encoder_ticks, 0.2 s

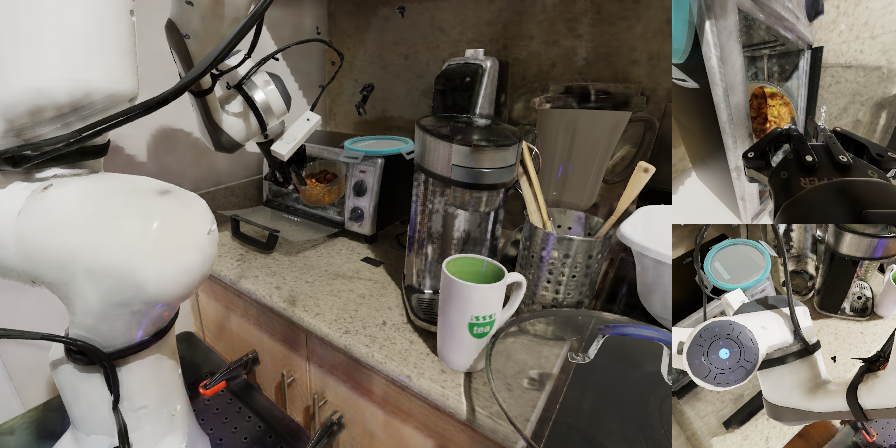R joints 25 11 7 -127 -46 157 -22, 547 321 119, 49 0 -87, -87 -3 -49, 26. Camera -73 -379 410, 68 62 -39, 67 -74 -1
2327,2170,2131,598,1529,3831,1794,26

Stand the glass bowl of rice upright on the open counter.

2332,2210,2119,626,1499,3854,1824,26
